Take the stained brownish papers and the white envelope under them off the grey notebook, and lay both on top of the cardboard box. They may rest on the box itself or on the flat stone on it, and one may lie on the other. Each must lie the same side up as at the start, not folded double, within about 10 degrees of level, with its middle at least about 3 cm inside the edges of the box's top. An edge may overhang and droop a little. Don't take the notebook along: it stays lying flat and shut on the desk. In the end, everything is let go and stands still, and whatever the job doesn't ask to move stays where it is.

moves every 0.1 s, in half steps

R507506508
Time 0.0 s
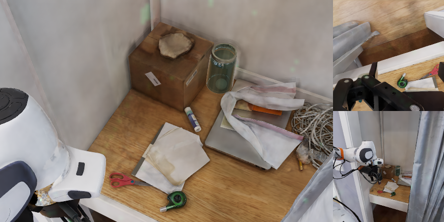C554 R461669307510599495433510573088e389584212

R513512518500498500500
R529528539502496501500
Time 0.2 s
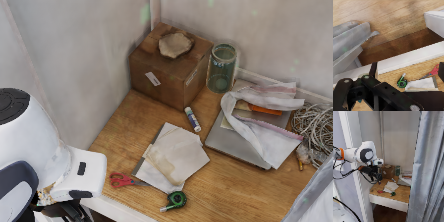C554 R462670308510599495433510573088e390583213

R543540555501494503500
R542536553501494503500
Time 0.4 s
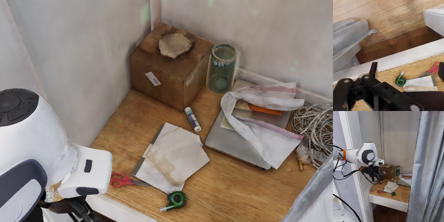C554 R464673312509599496432509573088e393582216

R548538558498494504500
R556540565499492502500
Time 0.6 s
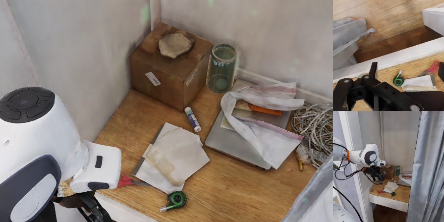C554 R466676315508600496431508572088e397580221

R560542569499492502500
R565546572499490502500
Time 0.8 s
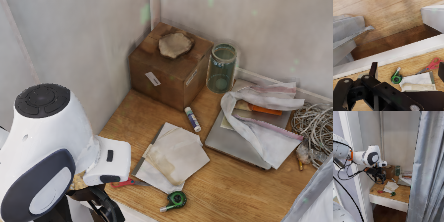C554 R469680320508600497430507571088e401579226

R566548575499490502500
R566548575499490502500
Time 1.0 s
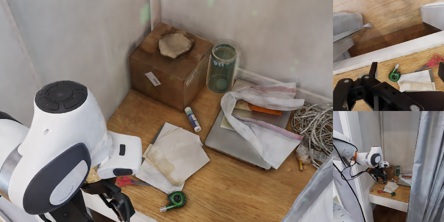C554 R473683325507600497428507570088e407578232

R568548576499490502500
R567548578499490502500
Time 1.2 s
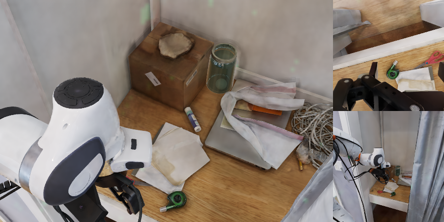C554 R477687330506600498427506568088e412578238

R567548578499490502500
R567548578499490502500
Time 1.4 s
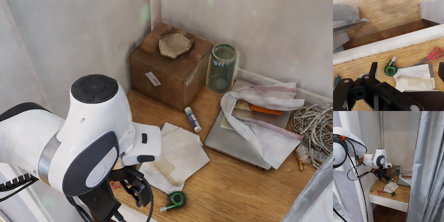C554 R481691335505600498426505567088e418579244

R567548578499490502500
R568548576499490502500
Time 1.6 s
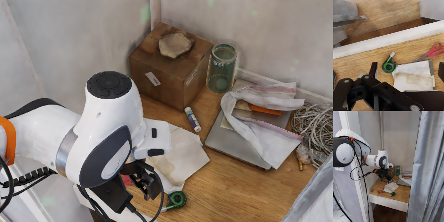C554 R484694340504600498424504565088e423581249

R570548577500490500500
R570550577500492500500
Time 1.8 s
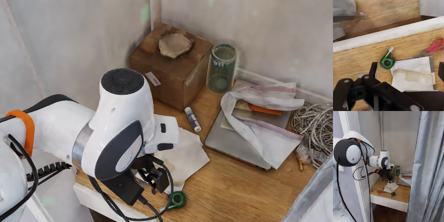C554 R488698345504600498423504564088e428583254

R570550577502492501500
R570550577502490501500
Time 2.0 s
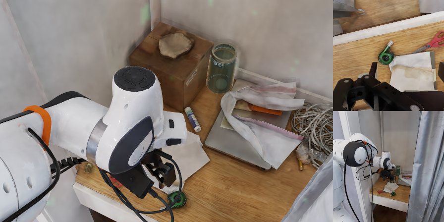C554 R492702350503600499422503563088e433585259

R570550577502490501500
R570550577500490500500
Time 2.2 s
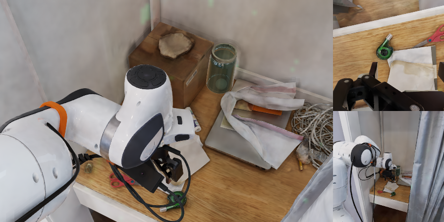C554 R496706355502600499421502561088e438589264

R570550577500490500500
R570550580500490500500
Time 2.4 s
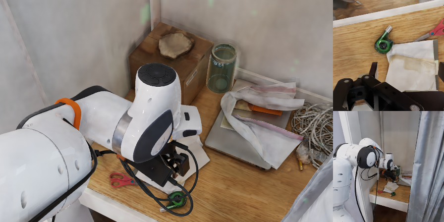C554 R499709360501600500420501560088e442593268

R567548573500490500500
R553536557498492499500
